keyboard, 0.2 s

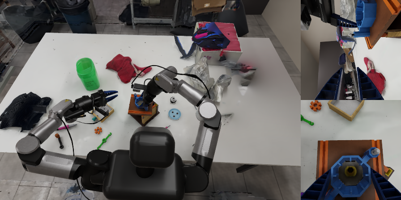R -60 883 573, -50 87 5, 9 0 100, 71. L -214 832 597, 81 21 54, -16 98 -14, 27. Camera 1051, 0 83 55, 100 0 0

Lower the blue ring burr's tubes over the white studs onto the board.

R> z13
